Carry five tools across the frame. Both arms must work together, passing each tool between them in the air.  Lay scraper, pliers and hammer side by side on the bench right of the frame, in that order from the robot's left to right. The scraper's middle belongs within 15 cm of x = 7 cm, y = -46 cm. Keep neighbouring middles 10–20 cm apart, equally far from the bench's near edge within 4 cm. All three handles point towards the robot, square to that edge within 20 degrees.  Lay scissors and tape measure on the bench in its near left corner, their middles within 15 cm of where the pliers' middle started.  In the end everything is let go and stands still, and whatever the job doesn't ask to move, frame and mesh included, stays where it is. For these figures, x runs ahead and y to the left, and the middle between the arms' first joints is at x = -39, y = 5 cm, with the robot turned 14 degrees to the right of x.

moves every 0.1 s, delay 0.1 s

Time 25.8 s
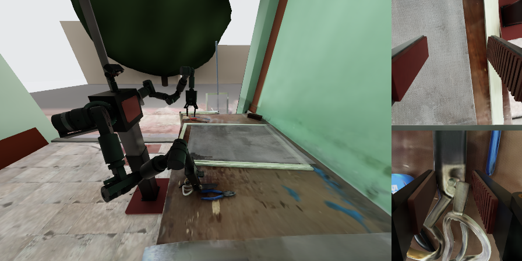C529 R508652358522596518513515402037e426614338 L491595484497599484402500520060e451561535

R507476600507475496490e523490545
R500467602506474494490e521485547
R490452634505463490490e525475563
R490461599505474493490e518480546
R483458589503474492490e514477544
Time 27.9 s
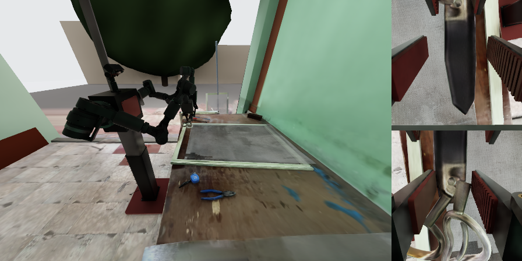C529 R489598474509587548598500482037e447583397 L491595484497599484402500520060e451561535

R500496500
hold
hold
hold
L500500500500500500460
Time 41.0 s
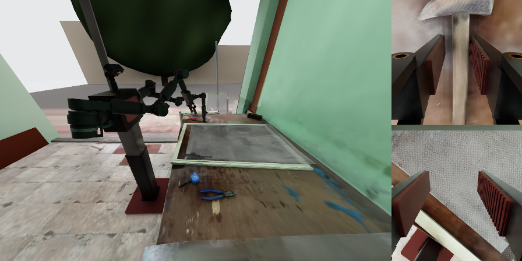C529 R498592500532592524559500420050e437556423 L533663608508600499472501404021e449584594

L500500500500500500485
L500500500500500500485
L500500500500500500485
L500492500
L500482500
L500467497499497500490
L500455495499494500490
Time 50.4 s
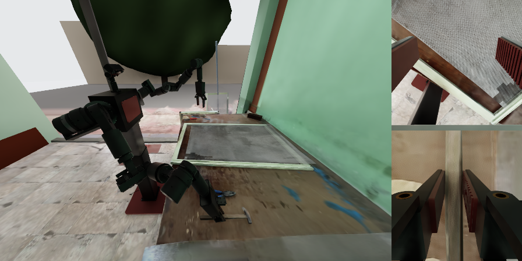C529 R534650311541591502502501400018e437608343 L515581512506600505561500421076e450538529

hold
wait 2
R500506500
R500512500
R500515500e488507488
R499516500e486507484
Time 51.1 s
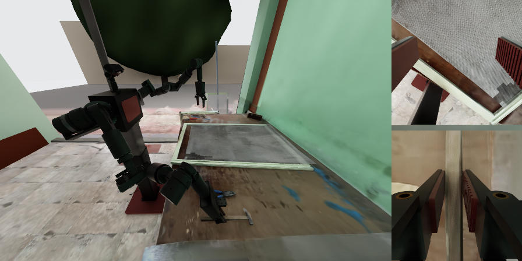C529 R535651311542591501502501400018e436609343 L515581512506600505561500421076e450538529

R498515498
R499514499
R500515500
R500515501e489504488
R500511501e489503484
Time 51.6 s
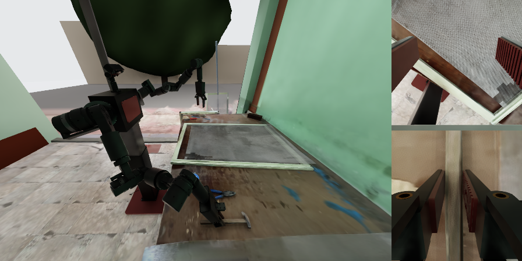C529 R534659311542591502502501400018e432612340 L515581512506600505561500421076e450538529

R499509498
R499508498
R500506500
R500504501e495500491
R500502500500500500516e496499490
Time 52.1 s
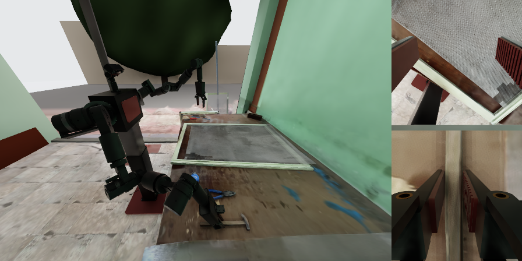C529 R534663310542591501502501400018e428613336 L515581512506600505561500421076e450538529

R499500498499500501516
R499500499499500500514
hold
hold
hold
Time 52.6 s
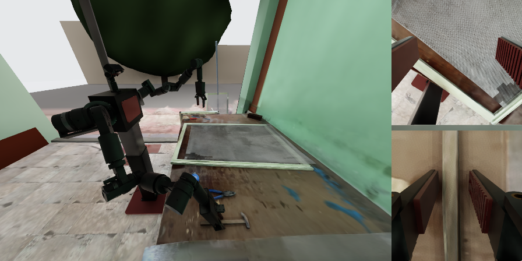C529 R534663310542591501502500400032e428612334 L515581512506600505561500421076e450538529

hold
R500489500
R500479500
R501465500500500500540
R501455500500500500540
R502470499500500500533e508487487
R502490499500500499513e500495491
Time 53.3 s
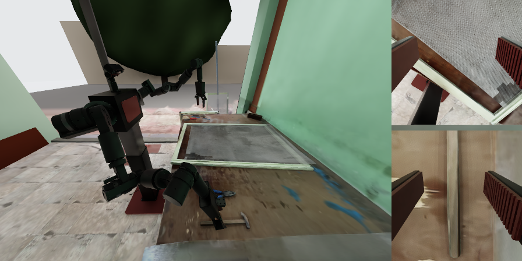C529 R534650311541591501502500400067e431609332 L515581512506600505561500421076e450538529

hold
hold
hold
hold
L501501500499501500500e501501501
L504505498498505499500e502507502
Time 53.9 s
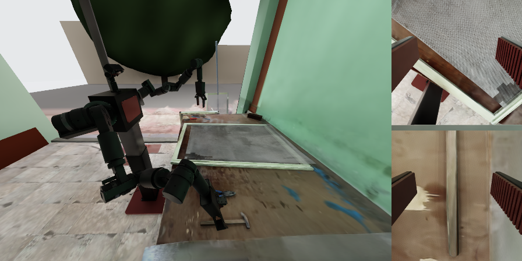C529 R535648310542591501502500400074e432607330 L515581512506600505560500420076e450539529

L508510495496510498500e503516503
L511515492495514496500e503524505
L513518489494519494500e503532507
L512520485495524492500e502538508
L509521480495528490500e500542509
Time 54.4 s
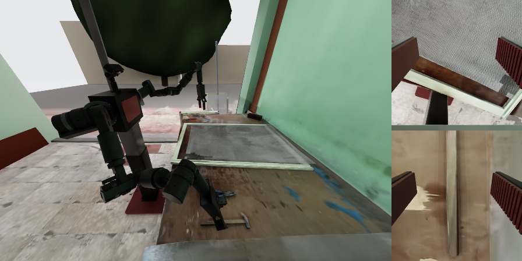C529 R535648310542591501502500400074e432607330 L519587508512599495537490408076e451549532

L503522474496532488500e498546511
L495522469497535487500e495547512
L485523465499539487500e493547513
L473524461499541487500e490545513
L462525458500541488500e488544513
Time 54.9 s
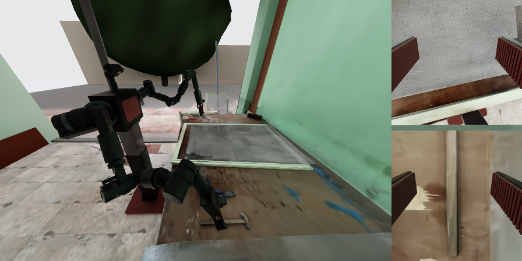C529 R535648310542591501502500400074e432607330 L517597492524594476470484406076e449571537

L454526459500540489500e486540513
L448525462500538490500e486536512
L446523467500534492500e486531511
L450520474500529494500e487525509
L460515482500522495500e490519507
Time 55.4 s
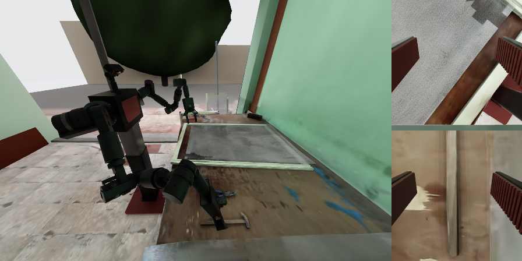C529 R535648310542591501502500400074e432607330 L493608473518590461415494448076e443589543

L475509490500512497500e494511504
L490504496500504499500e497505502
L497501499
hold
hold
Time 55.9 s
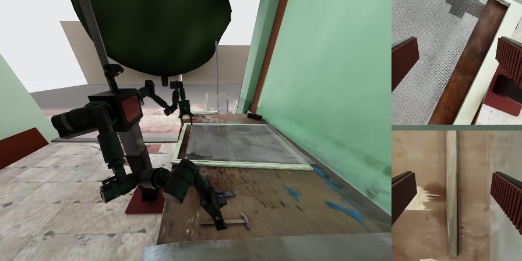C529 R535648310542591501502500400074e432607330 L484612469515590458408497461076e441594545

hold
R500500502500498501500e501499500
R501500509499494501500e503497500
R502499519498489501500e504496500
R502499528497483502500e506494500
R501499536497477503500e508491500
R499498542496473503500e510490500
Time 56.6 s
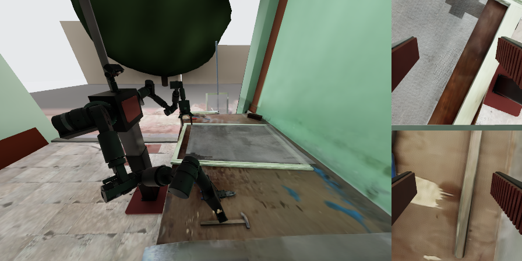C529 R535649319539592506523497403074e433606330 L484612469515589458408497461076e441594545

R497498544496470503500e510489499
R493498546496466503500e511487499
R489498546495465503500e512486499
R485498544495463503500e512485499
R482498541496462504500e512484499
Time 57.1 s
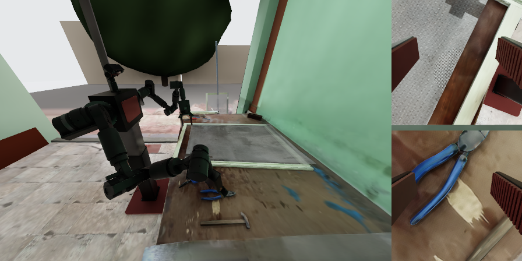C529 R531648342526595518575492434074e438600329 L484612469515589458408497461076e441594545

R479497537497463504500e512483498
R477496532497464503500e510484498
R475497527498465503500e509485497
R474497522499466503500e508485497
R475496516499469503500e508485497
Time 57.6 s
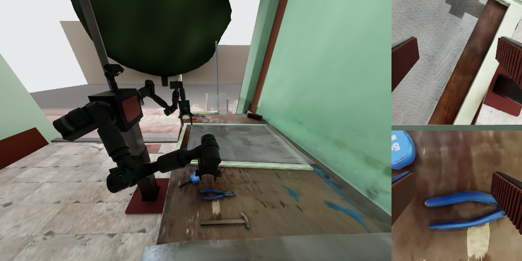C529 R519647359505597524600496498074e443592328 L484612469515589458408497461076e441594545

R477495512500472503500e507486498
R478496509500475503500e506487498
R481496506501480503500e505489497
R485496504501484502500e504491498
R489497502500488501500e502494498
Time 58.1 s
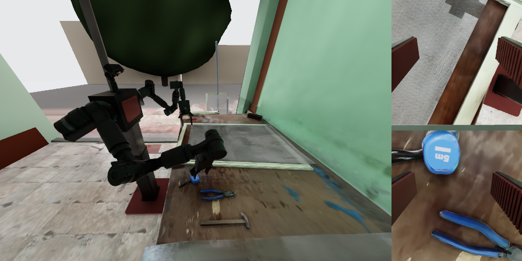C529 R508645365489597524590500543074e446586327 L484612469515589458408497461076e441594545

R493498501500493501500e502496499
R497499500e501498500
hold
hold
hold
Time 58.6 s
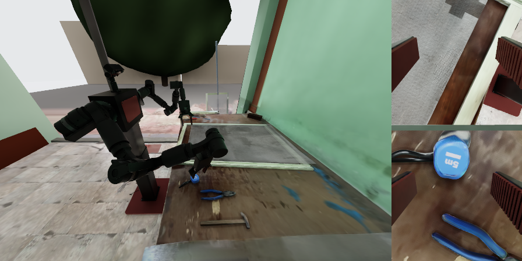C529 R506645365486596523586501551074e447585327 L484612469515589458408497461076e441594545

hold
R498505502
R496510505
R494512506
R494513507
R494513507
R494512507500501500500
R496508504
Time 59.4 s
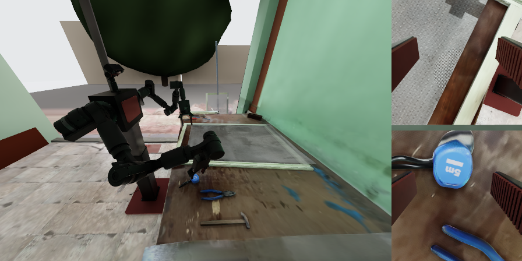C529 R503650368486596523586501551074e445589327 L484612469515589458408497461076e441594545

R498510501
R500513500
R499515500
R499515500
R499511500
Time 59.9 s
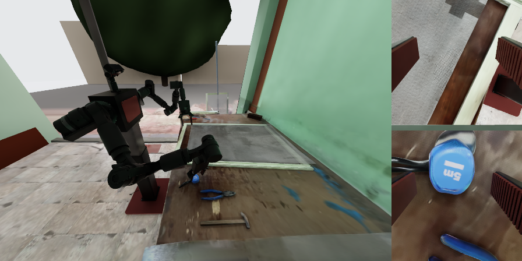C529 R503655369486596523587500550074e443592327 L484612469515589458408497461076e441594545

R500511500
R500513500
R499510500
R499507500
R500507500
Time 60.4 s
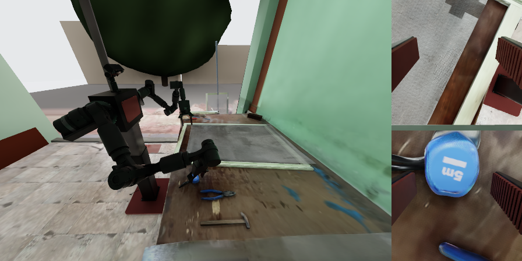C529 R503661369486596523587500550074e442593328 L484612469515589458408497461076e441594545

R500505500500500500463
R500502500500500500463
R500500500500500500472
R500500501500500500486
R500500500500500500486
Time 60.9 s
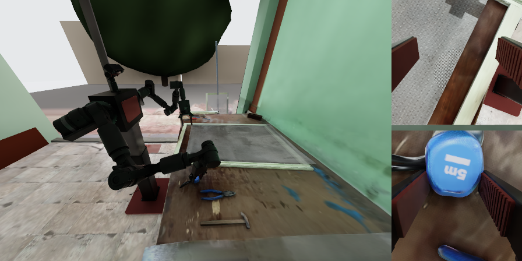C529 R503662369486596523586500550051e441594328 L484612469515589458408497461076e441594545

R500500500500500500486
R500491500
R500482500
R499467503502499502490
R500454506505498503490
R502469504504499501490
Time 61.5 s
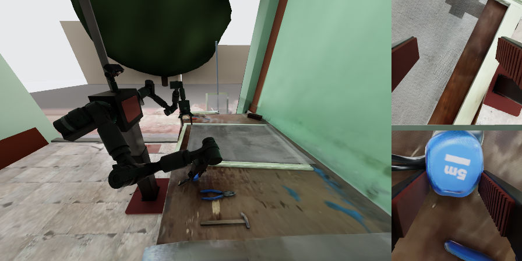C529 R501654370483595524586502551051e443592328 L484612469515589458408497461076e441594545

R502490501
hold
hold
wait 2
R501499510e503501507
R502498536502501501490e508506526
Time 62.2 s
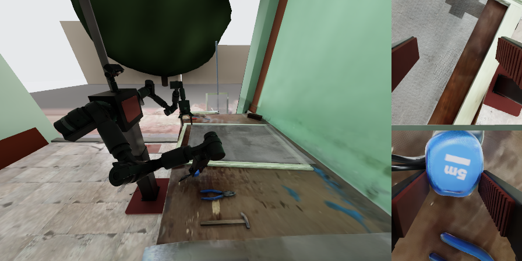C529 R503648371483595527586501551051e446589331 L484612469515589458408497461076e441594545

R503494572504502502490e514509551
R500486605505501503490e517507575
R493475627505499502490e515500592
R482463636504497501490e509491601
R472455632503496501490e501482600
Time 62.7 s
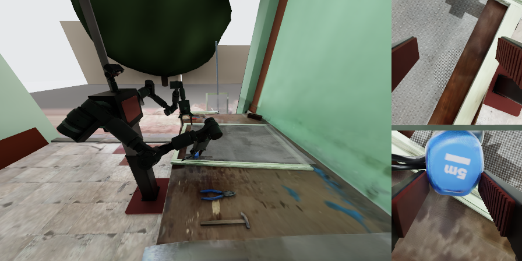C529 R501642415480593532588502548051e451590360 L484612469515589458408497461076e441594545

R465454616501495500490e494476590
R466459589501495499490e490477570
R476472555500497499490e491484543
R489488523e496493518
R497497505
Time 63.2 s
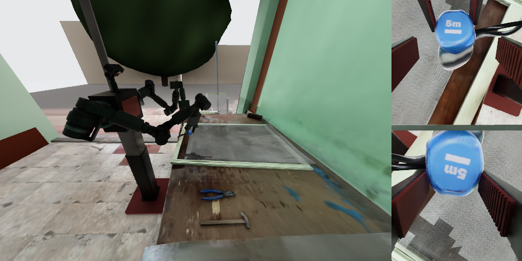C529 R488624459479592532585500553051e449581395 L484612469515589458408497461076e441594545

hold
hold
hold
R501488499
R502475498
R502472499
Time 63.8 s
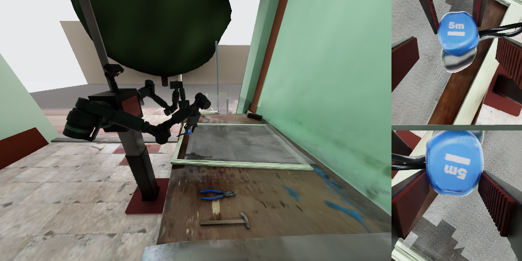C529 R488622459478592531585502553051e450580396 L484612469515589458408497462076e441594545

R501474500
R501482500
R501489500
R500496500
hold
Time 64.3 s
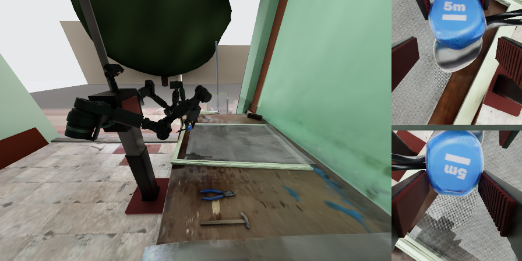C529 R488612459479592532585501553051e452574397 L484612469515589458408497462076e441594545

hold
hold
L501500500500500500460
L500500500500501500460
L500500500500500500464
L500500500500500500483
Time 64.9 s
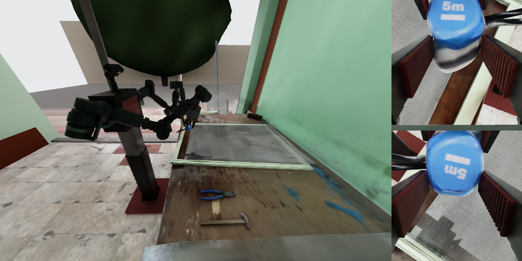C529 R488612459479592532585501553051e452574397 L484612469515589458407498462049e441594545

L500500500500500500484
L500500500500500500484
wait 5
R500499500500500500518
R500500500500500500518
R500500500500500500516
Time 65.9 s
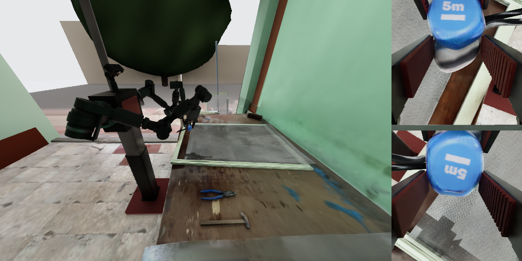C529 R488612459479592532585501553058e452573397 L484612469515589458407497462048e441594545

R500500500500500500505
hold
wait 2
R502493497
R504485494
R506475491
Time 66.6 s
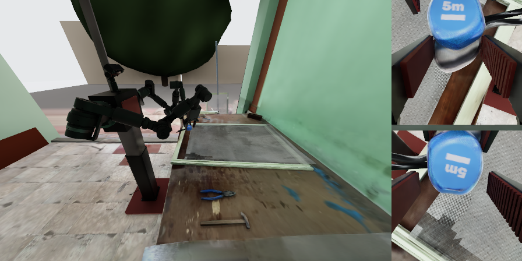C529 R489610458479592532585502553067e452572397 L484612469515589458407497462048e441594545

R507469489
R505480494
R502493498
hold
hold
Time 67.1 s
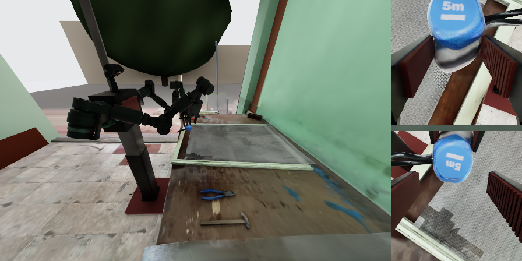C529 R491600456479592532585501552067e455565396 L484612469515589458407497462048e440594545

hold
L503501503499498500490e499502502
L512504511497493501490e496509505
L523509523495486502490e492517510
L534516539494478503490e487525516
L542523557493472503490e481531521
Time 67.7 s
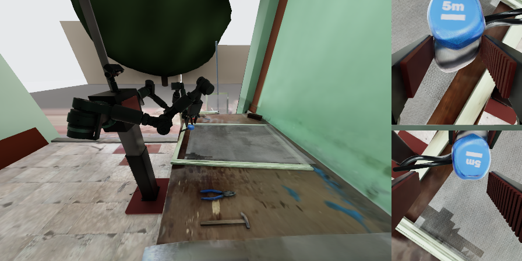C529 R491600456479592532585501553067e455565396 L490614475519588456414494450048e437599548

L545530578492466504490e475536526
L544538601493460504490e469538530
L537545625495455504490e463539532
L522549646497453504490e458537533
L503550664500451504490e454534533
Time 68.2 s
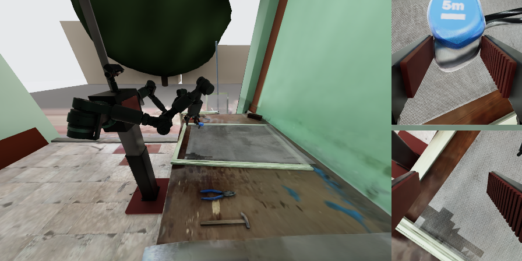C529 R491600456479592532585501553067e455565396 L511632524542585468467482408048e424616561

L495530601501471502490e472519520
L482527605503471502490e470516519
L462531645505459502490e459519524
L467523606504471502490e470513518
L457515597505474501490e471510517
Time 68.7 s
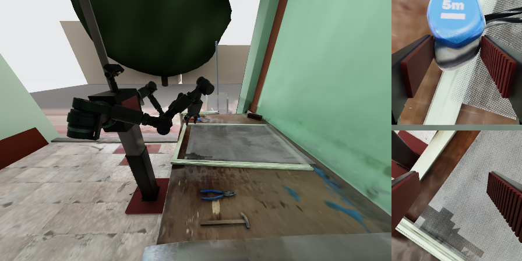C529 R491600456479592532585501553067e455565396 L503649591549587504533486406048e405627573

L437512623508466501490e463511520
L418508635511463502490e460510522
L423500606510470502490e466506517
L438496576508478501490e475504513
L461496543505487500490e484502507
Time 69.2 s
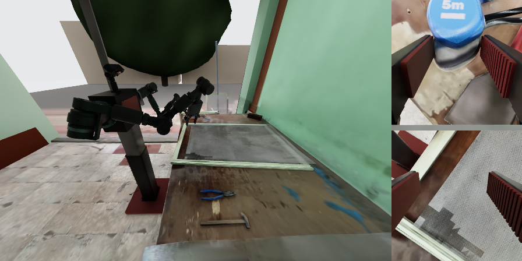C529 R491600456479592532585501553067e455565396 L470652645535585540576499435048e390631582

L484498517502495500490e494501503
L497499503
hold
hold
hold
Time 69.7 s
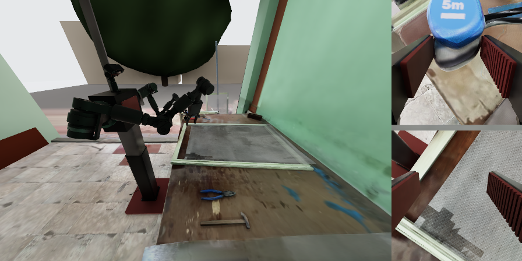C529 R491600456479592532585501553067e455565396 L464651653532583545581500441048e386632583

hold
L500506500
L500512500
L499515500
L499515500e483501505
L499510500e484500511
L499510501
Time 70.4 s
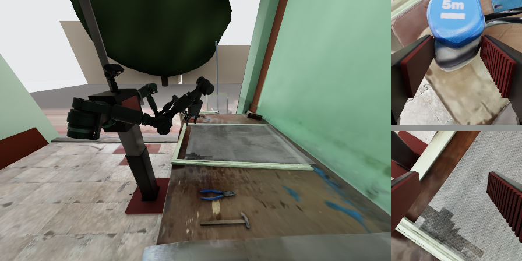C529 R491600456479592532585501553067e455565396 L464657652532583545581500442048e381632583

L500513501
L499514500
L499512500e485499509
L499509500e485498514
L499505501
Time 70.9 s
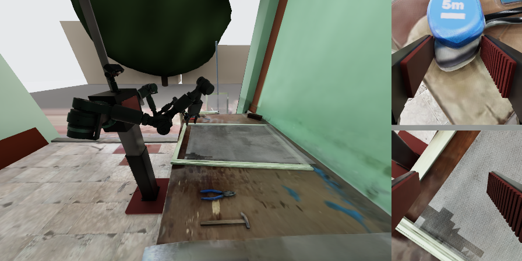C529 R491600456479592532585501553067e455565396 L464662652532583545581500442048e375632584

L500503500
L500502500500500500516
L500501500500500500516e496498507
L500500500500500500515e497498508
L499499501500500501506
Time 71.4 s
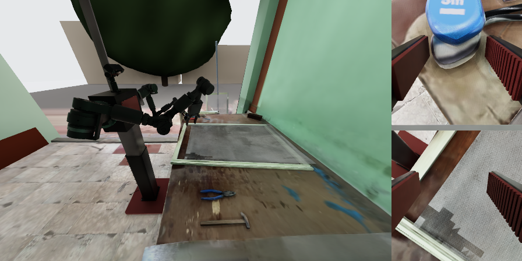C529 R491600456479592532585501553067e455565396 L464663652532583545581500442060e372632587

hold
hold
hold
L500490500
L500479500
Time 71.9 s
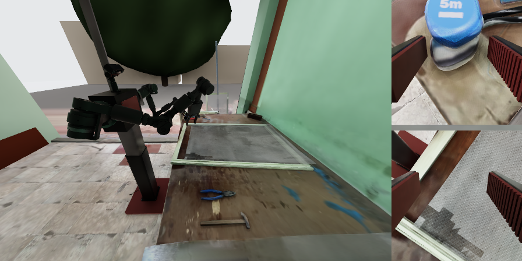C529 R491600456479592532585501553067e455565396 L464662653532583545581500442063e373631589

L501464500
L501455501e525492524
L503470501e515494518
L502489501
hold
